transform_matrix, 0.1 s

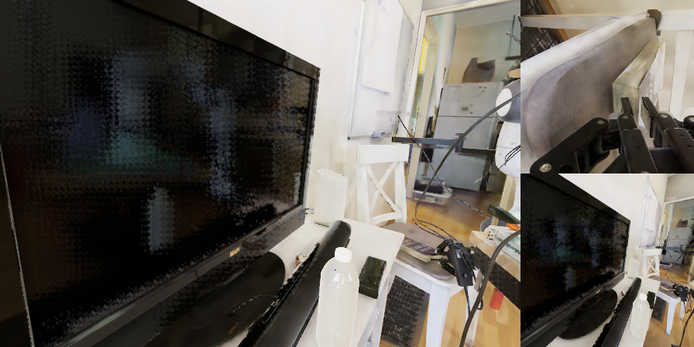R 598 24 -109, 76 44 -47, 41 23 88, 16. Camera -453 505 410, 95 22 -22, 23 -97 4
matrix: -0.501 0.405 0.765 0.598 0.866 0.234 0.443 0.024 0.000 0.884 -0.468 -0.109; gripper: 0.016

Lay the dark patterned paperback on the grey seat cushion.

matrix: -0.501 0.409 0.763 0.602 0.866 0.235 0.442 0.027 0.001 0.882 -0.471 -0.108
